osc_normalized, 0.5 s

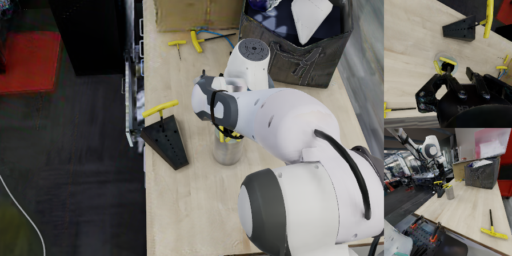R 593 33 268, 22 10 -97, 93 27 24, 46. Camera -76 181 1197, 56 -4 -83, -9 -100 -1

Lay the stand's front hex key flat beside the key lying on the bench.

[0.208, 0.314, -0.039, -0.021, 0.165, 0.060, -0.04]
